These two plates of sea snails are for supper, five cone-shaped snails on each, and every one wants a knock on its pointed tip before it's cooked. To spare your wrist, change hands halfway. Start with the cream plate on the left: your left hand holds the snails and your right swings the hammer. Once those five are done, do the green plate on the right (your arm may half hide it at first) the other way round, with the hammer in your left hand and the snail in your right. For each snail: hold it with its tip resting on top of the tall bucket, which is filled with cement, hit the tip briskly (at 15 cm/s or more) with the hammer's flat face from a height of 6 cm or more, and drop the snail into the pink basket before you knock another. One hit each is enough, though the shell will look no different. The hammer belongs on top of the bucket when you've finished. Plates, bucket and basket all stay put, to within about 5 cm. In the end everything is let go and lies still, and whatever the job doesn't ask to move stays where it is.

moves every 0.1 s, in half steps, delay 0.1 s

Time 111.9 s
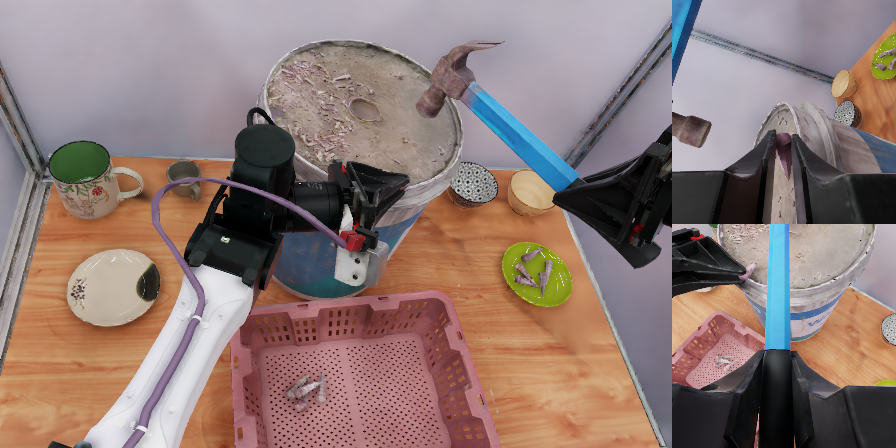C555 R575599337432533566571507570021 L540620351598501518505593463014

hold
R480500485500492500490 L502504500
R462500469500484500490 L502506500
R454500464500482500490 L502508500
R452500462500480500490 L502510500
R469500474500488500490 L502512500
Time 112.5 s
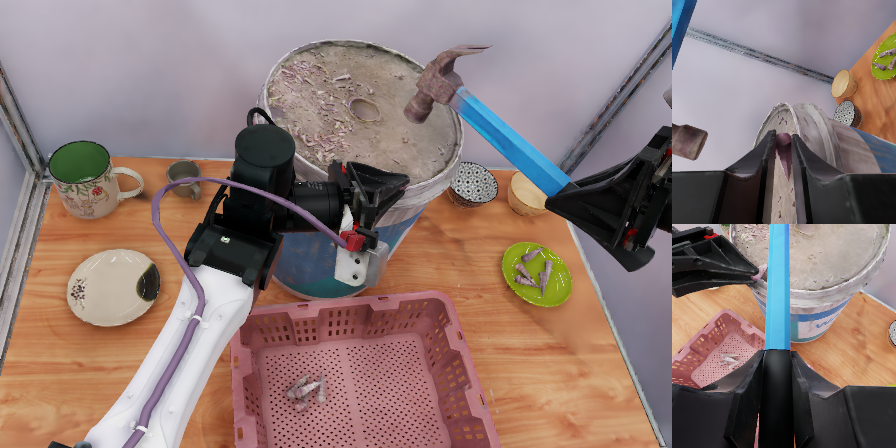C555 R571599334429532562568507573021 L540620351598501518505593463014

R486500484500494500490 L502512500
R488540498489496495490 L502512500
R487578508477498487490 L500512500
R484618514466498482490 L500514500
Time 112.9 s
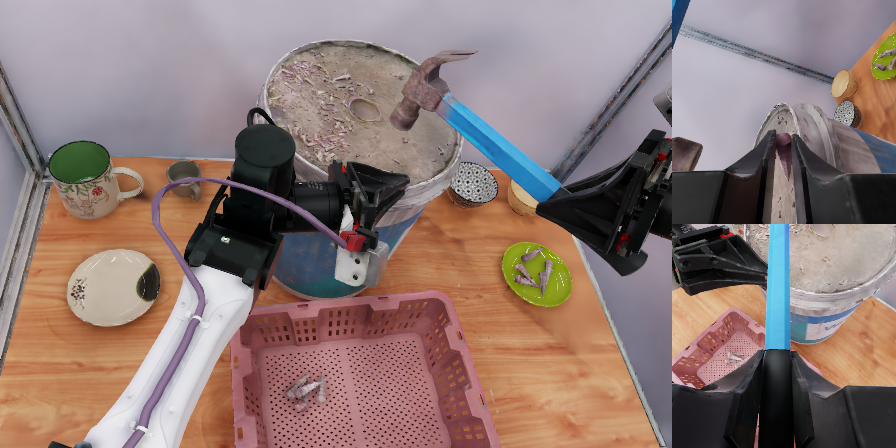C555 R569599333427533560565508575021 L540620350598501518505593463014

R484646512456498478490 L500514500
R490574499477498487490 L500514500
R498488488502498500490 L500512502
R504430470519496508490 L501492496490500501490
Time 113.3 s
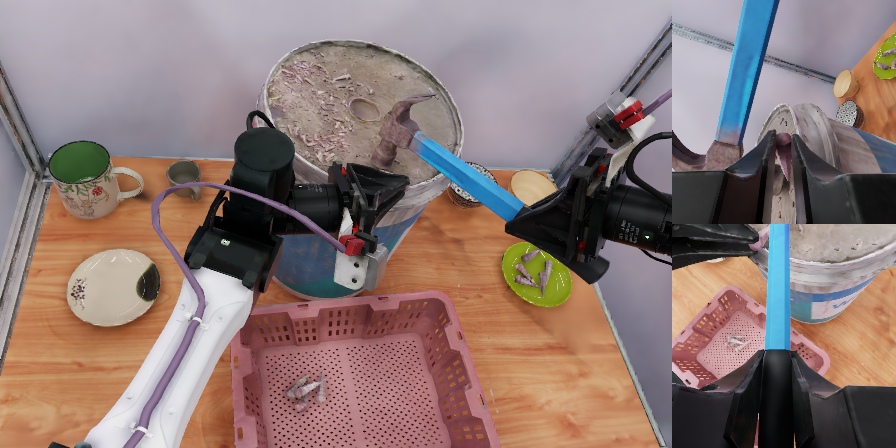C555 R567613336430545555566513574021 L540620350598501518506593465014

R507402463527496511490 L501472490484500502490
R504428468521496509490 L501458478484498502490
R501464476510496503490 L500446466484498500490
R496500483 L496444453488494498490
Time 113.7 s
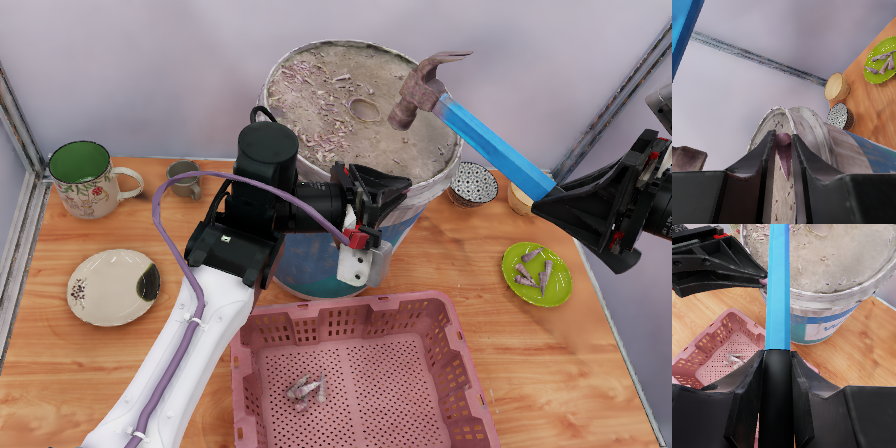C555 R569599334427532561566507575021 L541620348599504516504590458014

R496516487495496495490 L491436444490492497490
R496516487495496495490 L487436446495490495490
R495516489495496495490 L484436454499486494490
R495516489495496495490 L479450459499482494490
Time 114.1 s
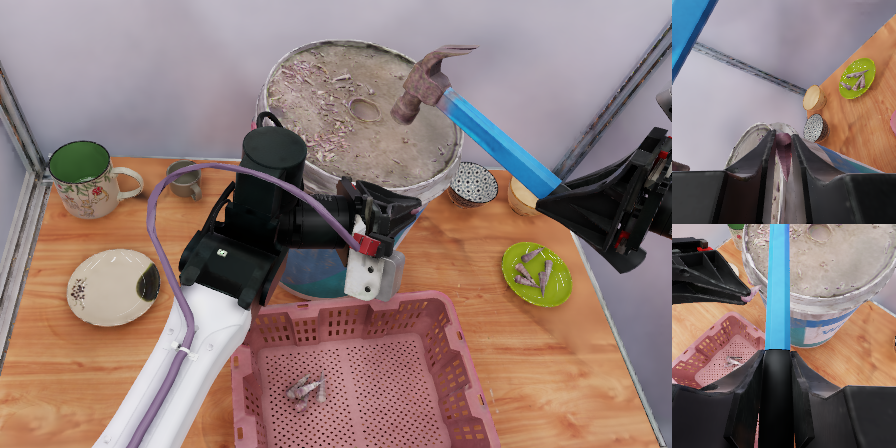C555 R569598333427531561566507575021 L542616338599506514502585447014

R497514492495496495490 L480466463495480495490
R499512494494498497490 L475484459487476494490
R500508498 L472492452481472494490
L463520443467464494490
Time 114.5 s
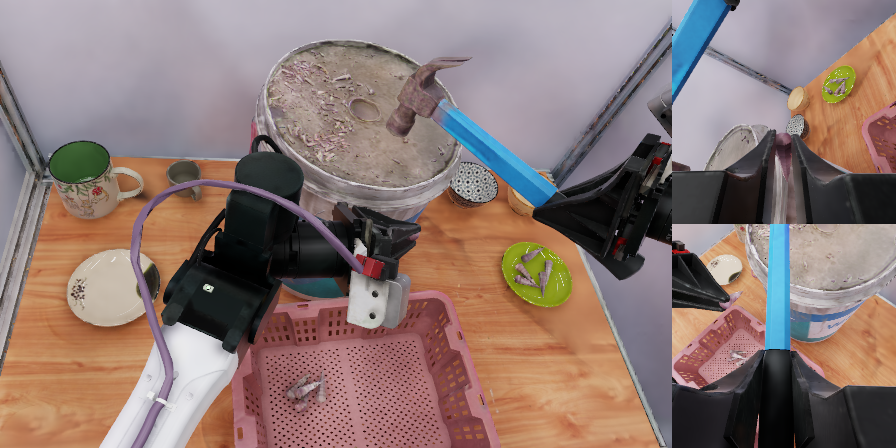C555 R568600332427534559565508576021 L540618329598508517504578437014

L459540438456458494490
R496478516528502487490 L454570448448450495490
R494458530554504473490 L452592464442442497490
R490440535571508465490 L453606486440436498490
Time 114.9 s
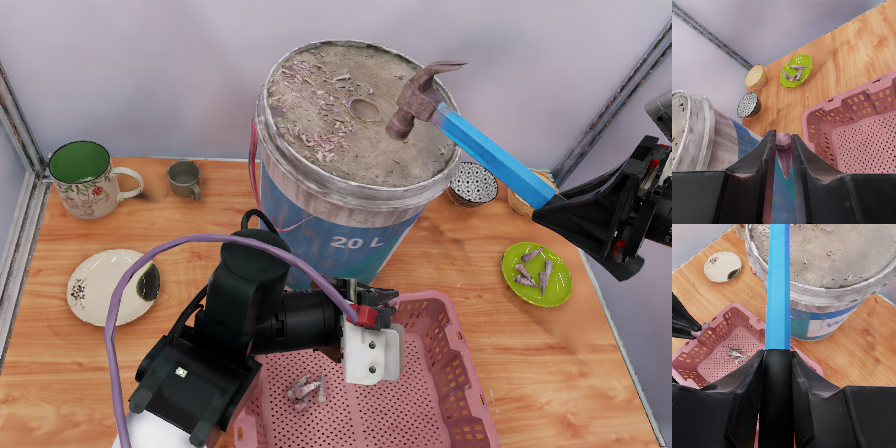C555 R568600332427534559564504577021 L536631314595516526513557419014

R490426543581510466490 L453610502441432501490
R496420548585518468490 L455606522445428501490
R502420551586524471490 L454600532451426502490
R502430549584528470490 L456596549458422501490
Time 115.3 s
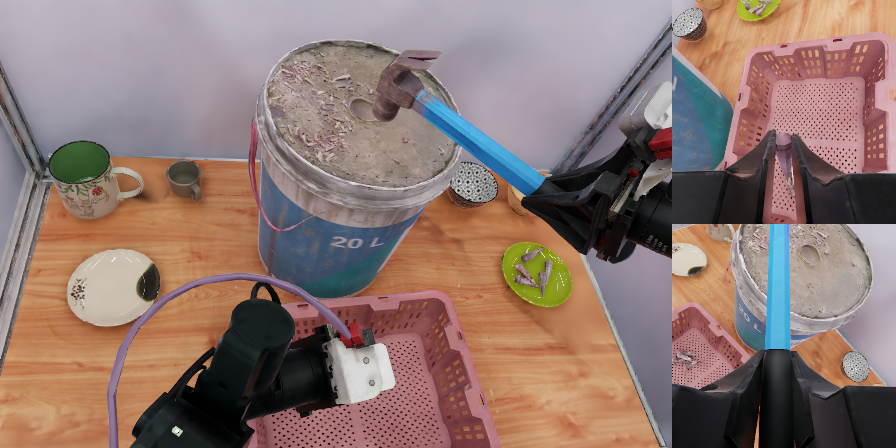C555 R563595333430528566558468575021 L531655307585536539532524408014

R509436543580534472490 L458594559464418499490
R513440540578540472490 L463596570470418500490
R515438538578544474490 L470602579474418501490
R520446537574550475490 L476586580484428500490
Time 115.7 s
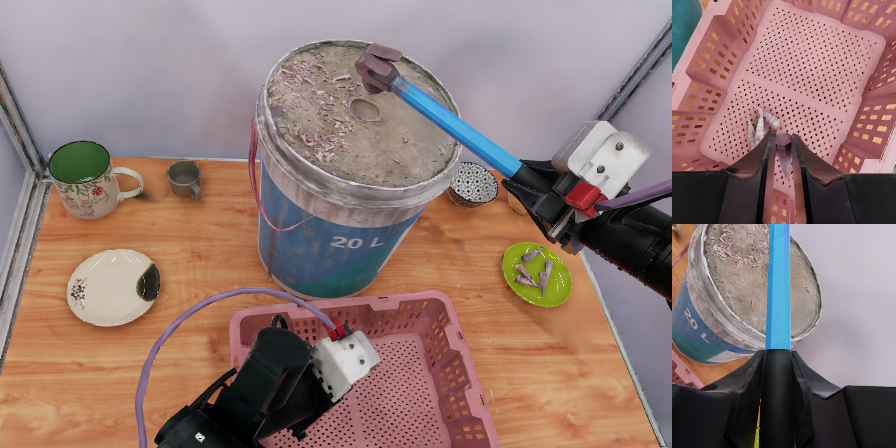C555 R558594337437518576550434557021 L525679307566557549559501420014

R522452535570554475490 L482566578494438499490
R524464533562560476490 L493512574511456495521
R526474534556564475490 L503472571521472491521
R524492533548566474490 L508450566528482489519
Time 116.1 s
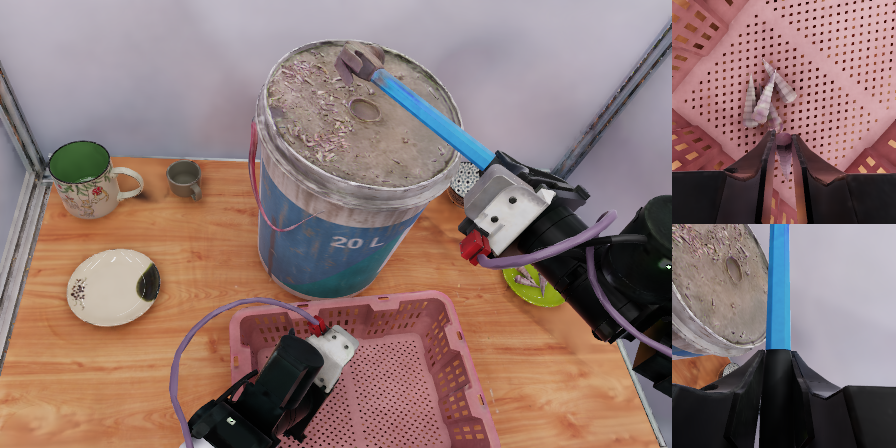C555 R553595341451507587538412528021 L520697309548571551578493437023

R517512538542570471490 L511446560530488490500
R504548545530568468490 L491426555528474487500
R494578544521566462490 L471404553527458481500
R493596537510556465490 L454386549530442470500
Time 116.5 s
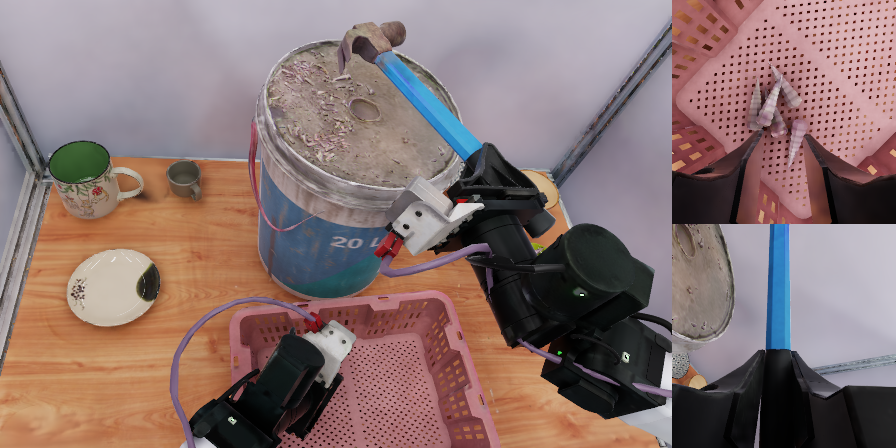C555 R551599346474495596524403501021 L519696310546570555581493442033

R496600528506548469490 L444378545533432460500
R506592513503534480490 L438388547532426452500
R514582504501524490490 L434412542529424449500
R518566498500516498490 L436426542527426447500
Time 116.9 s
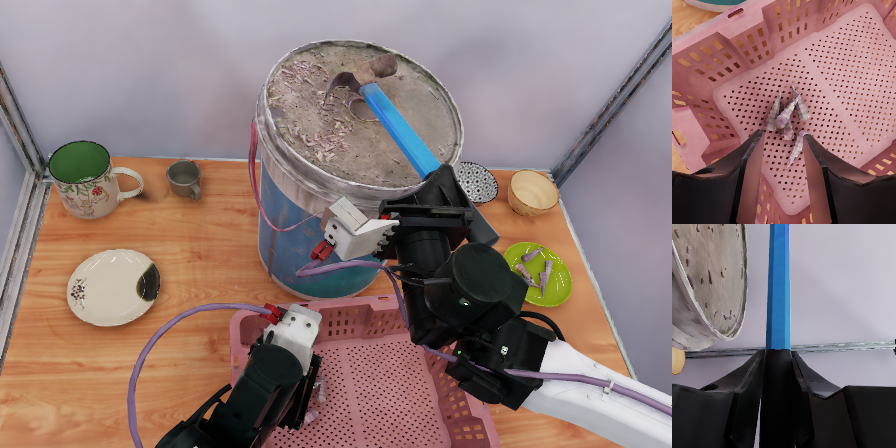C555 R547615352491495599503400496021 L513683312539556573592483465033

R517556496500510502490 L440420547531428445500
R512548498500508502490 L443408553536430440500
R510548497498506500490 L444400557540430439500
R508538497496506498540 L444400557540434437500
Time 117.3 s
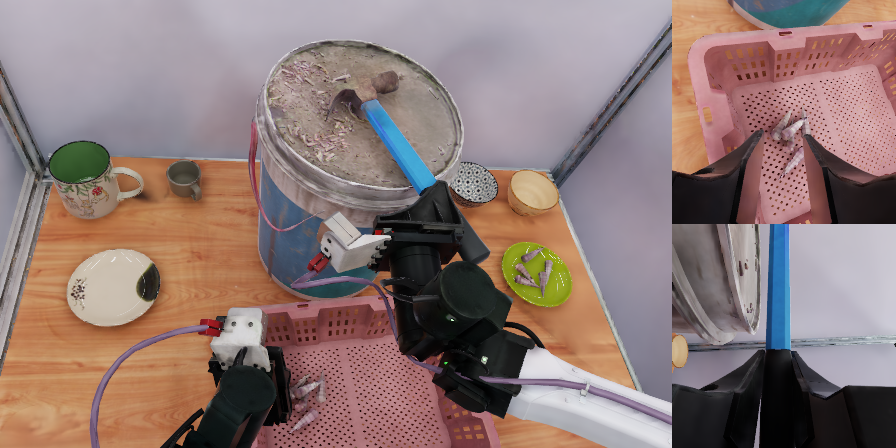C555 R548621351493494600502400494021 L505679313525545586593464492033

R508532497496506498540 L444398557543436435500
R508530499494506497536 L445410552540442443500
R506542501490506487500 L448420546537448450500
R504550501486506482500 L461432535531462466500
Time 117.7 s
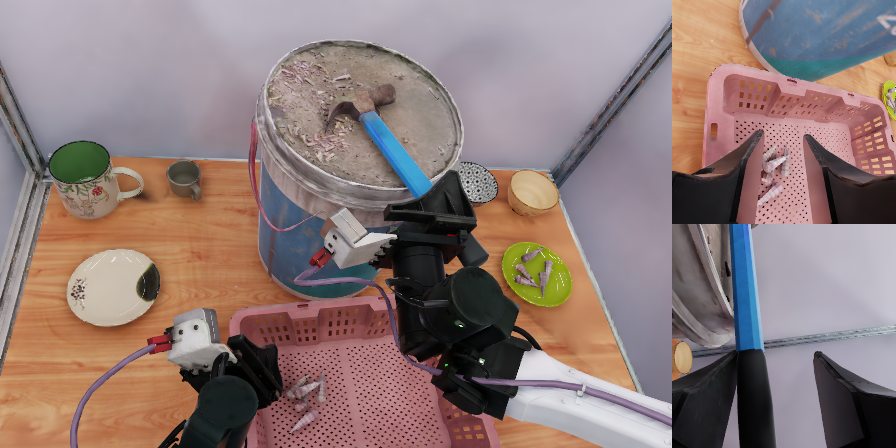C555 R549619351494489599510401490059 L499673318511533594581442511033

R504552501486506480500 L470440530525472477500
R502552500486506480500 L477444525524482485500
R502550502486504480500 L479446522521486491500
R500544502488504480500 L481450520521488493500
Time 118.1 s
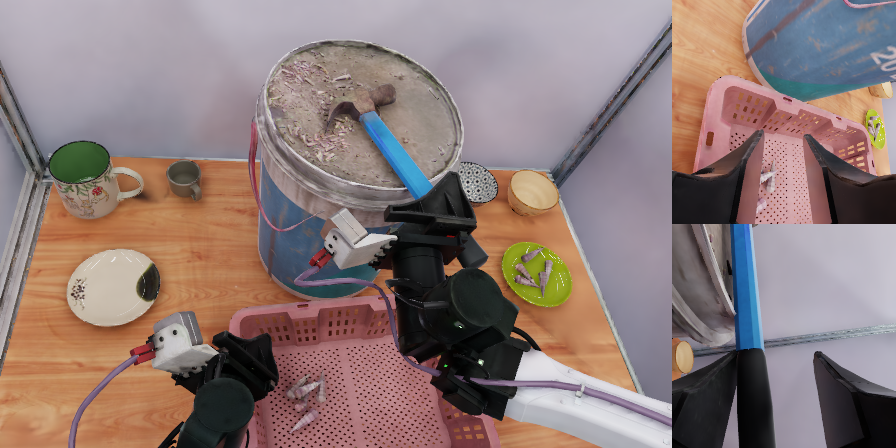C555 R549620351495490599509401491059 L497671320505529596573434516033

R500534502490502485500 L484450518519488494500
R498526502492502487500 L488454517519490494500
R496518501493500489500 L490462513515492496500
R496512501497500494500 L495470509510496497500
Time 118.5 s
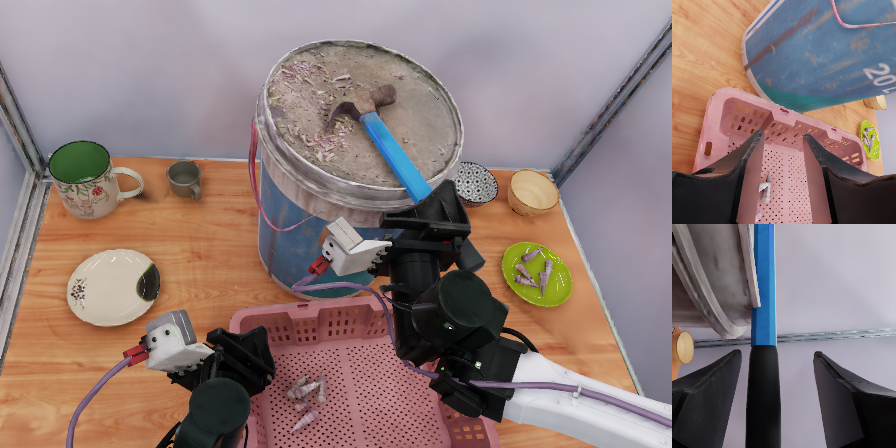C555 R549624351496494600504400494059 L495668321501524597572432516033

R496506501 L499480506506498499500
R496502501 L502486502
L504490501
L504492501
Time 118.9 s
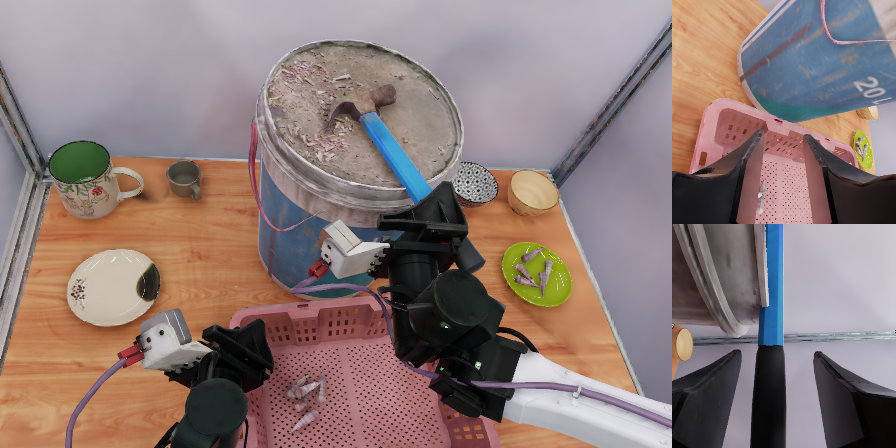C555 R549625351496495600502400496059 L494666322499521598570431515033

L504492501
L504494501
L504498499
L504504499
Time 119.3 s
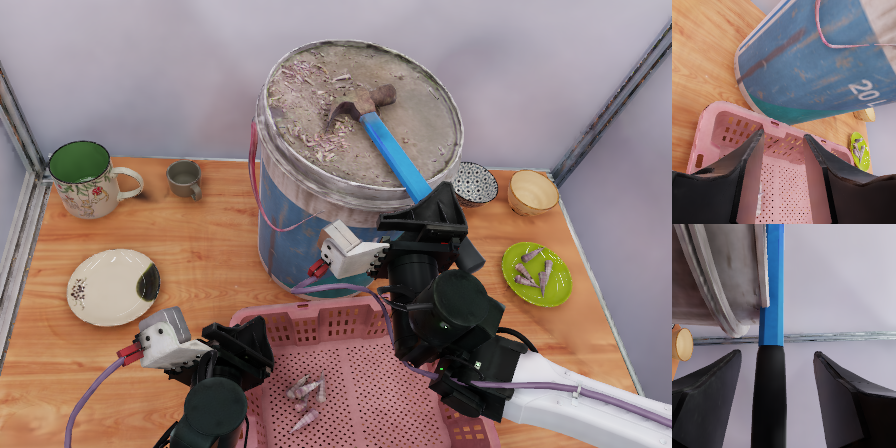C555 R549625351496496600501400496059 L495664323499519598570430515033

L502506498
L500506498
R500496500 L500506498
R500496498 L502506498
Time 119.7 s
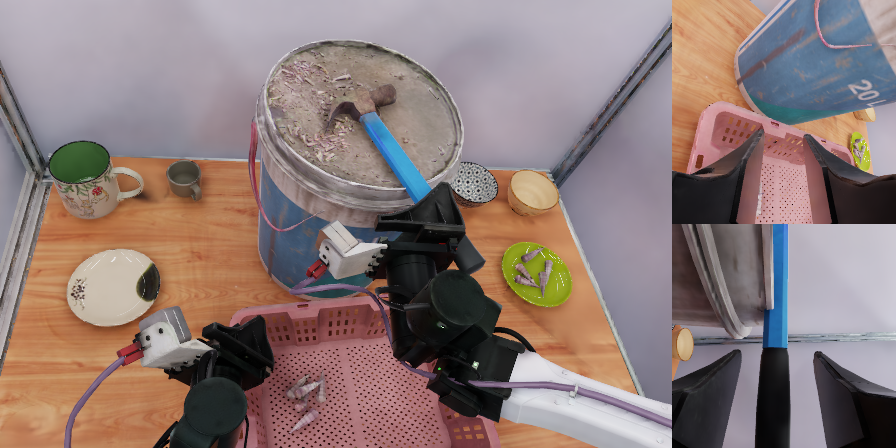C555 R549626351496496600501400496059 L495664323499519598570430515033

R502496500 L502504500
R502496500
hold
hold
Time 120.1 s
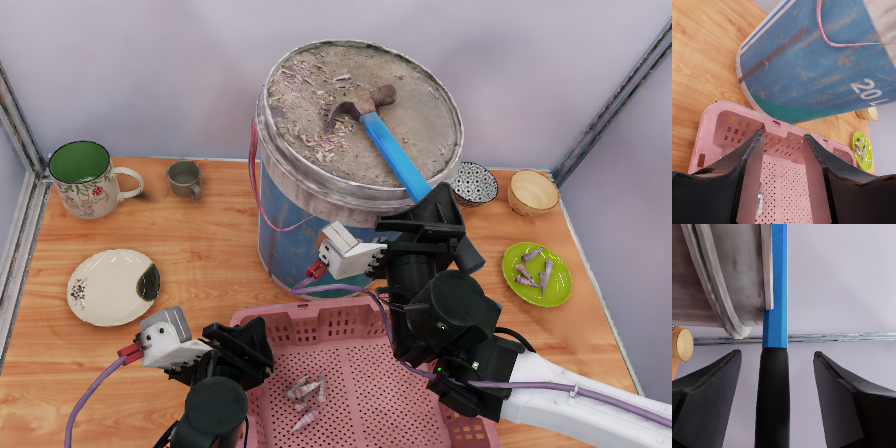C555 R549625351496496600501400496059 L494665323499520598571431515033

hold
hold
R504498472500502500500
R505498446500506502500
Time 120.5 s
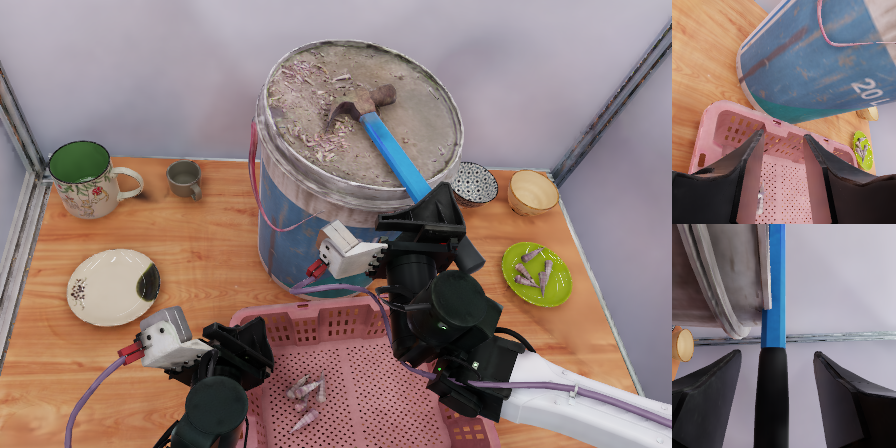C555 R549625351496495600502400495059 L495665323499520598571431515033

R496504405500502502500
R492502376499498504500
R502496369495482511500
R514490375492470519500
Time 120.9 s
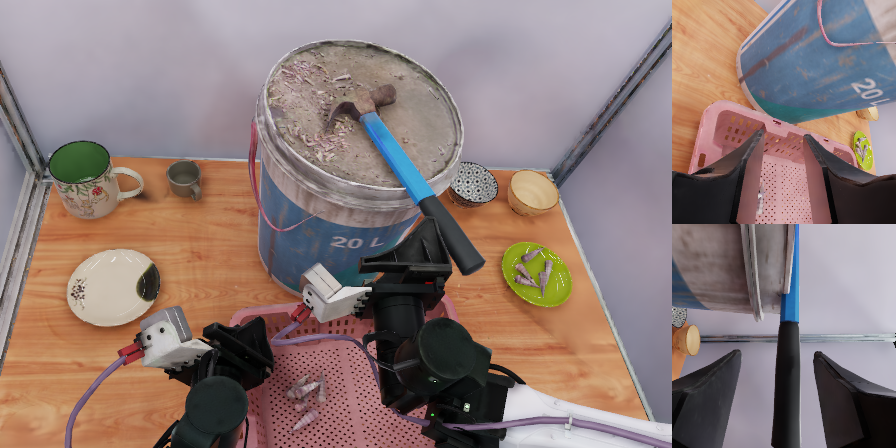C555 R544629337492497600499400497059 L495665323499520598571431515033

R546492395484464528500 L522466499512500481500
R564500409478464531500 L544430500523498463500
R596516444469472540500 L572394501532498442500
R617530468462480548500 L582366506535494428500
